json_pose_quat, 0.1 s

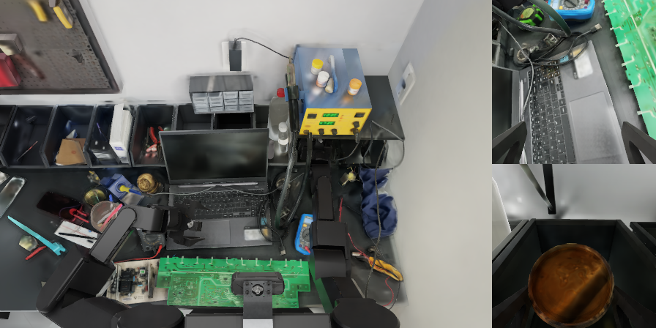R 694 -234 105, 99 0 -14, 0 -100 -1, 69. L 337 146 173, 14 -73 -67, -91 17 -38, 84. Camera -22 20 1180, 49 -1 -87, -2 -100 0
{"right": {"position": [0.694, -0.234, 0.105], "rotation": [0.002, -0.756, 0.004, -0.655], "gripper": 0.069}, "left": {"position": [0.337, 0.146, 0.173], "rotation": [0.167, 0.525, -0.747, 0.372], "gripper": 0.084}}

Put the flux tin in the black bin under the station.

{"right": {"position": [0.707, -0.239, 0.082], "rotation": [-0.001, -0.797, 0.009, -0.604], "gripper": 0.062}, "left": {"gripper": 0.085}}
